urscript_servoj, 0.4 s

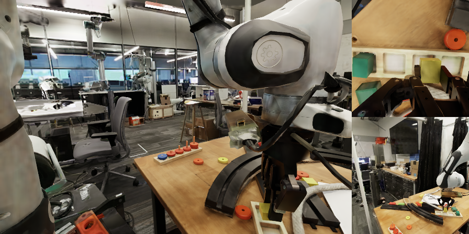R joints -9 7 -18 -149 8 152 18, 381 -190 63, -5 6 -100, 79 62 0, 27. Camera 61 -295 305, 63 75 -21, 76 -65 -3
servoj([-0.1494, 0.1182, -0.3077, -2.5930, 0.1428, 2.6483, 0.3215])
rq_move(170)

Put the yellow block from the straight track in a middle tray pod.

servoj([-0.1628, 0.1981, -0.3006, -2.5456, 0.2110, 2.6385, 0.2682])
rq_move(255)
